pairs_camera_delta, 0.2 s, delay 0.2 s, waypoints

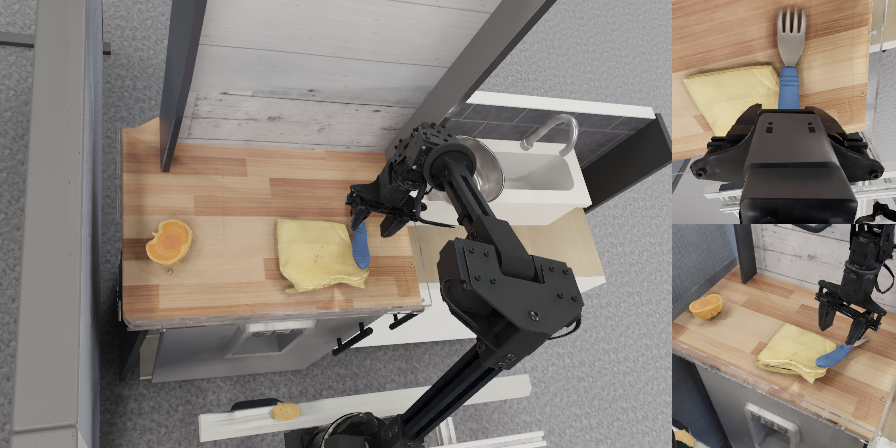R 47 -2 773, -35 59 72, 94 22 27, 37. Camera 720, 32 -40 -86

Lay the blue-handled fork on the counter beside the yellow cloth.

position x=-3 y=+8 z=+11 rotation rx=-1.6 ry=-0.1 rz=-0.7 grip=+1
